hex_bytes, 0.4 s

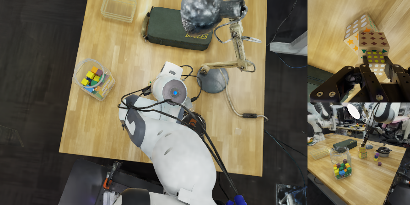R 10 962 265, -13 94 31, -93 -1 -37, 30. Camera 1109, 0 98 20, 100 0 0

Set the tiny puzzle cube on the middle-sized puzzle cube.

7F97FD8018027FA7F8F0D
